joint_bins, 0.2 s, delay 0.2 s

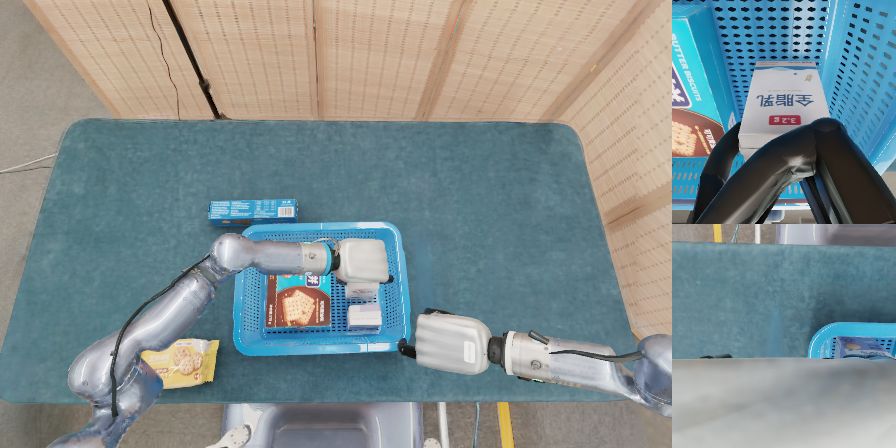R joints 33 -45 25 -99 14 -48 -155, 294 -200 181, 0 -11 -99, -6 99 -11, 91, tips -25 76 134, -32 152 135, -34 78 85, -46 79 69, -62 78 62. L joints -70 -111 -70 -38 52 -47 95, 414 -78 92, -34 -2 -94, 6 -100 0, 62, tips 23 88 124, 39 139 134, 37 79 83, 48 81 66, 63 82 57. Camera 230 -16 856, 38 -1 -93, 3 -100 2

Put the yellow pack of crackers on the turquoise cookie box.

128 128 128 128 128 128 128 251 128 128 128 128 128 128 128 128 128 128 128 128 128 128 128 127 128 128 129 128 127 128 196 128 128 128 128 128 128 128 128 128 128 128 128 128 128 128
